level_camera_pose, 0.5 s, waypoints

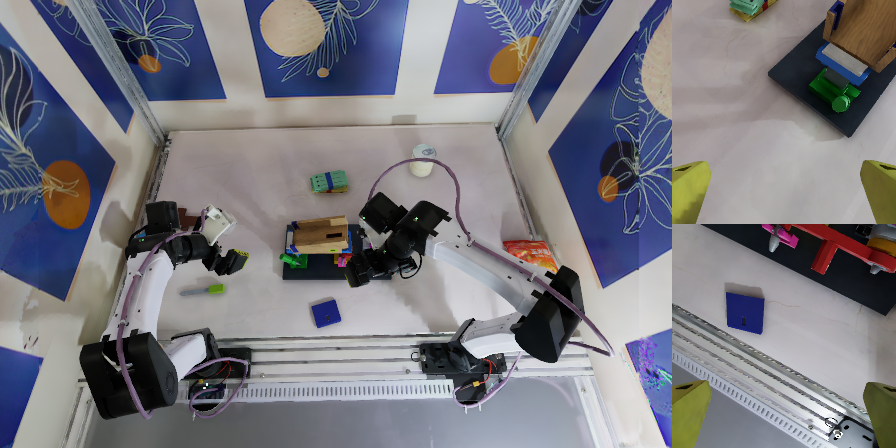R 70 793 327, -31 95 -4, 88 30 38, 92. L -267 804 421, 56 69 46, 65 -3 -76, 92. Camera 949, -2 86 51, 100 2 0
R517698332469595496588530538092 L433701355556569546565497424092

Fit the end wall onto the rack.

R502697323494600497597506524093 L432701356554570548567499426092
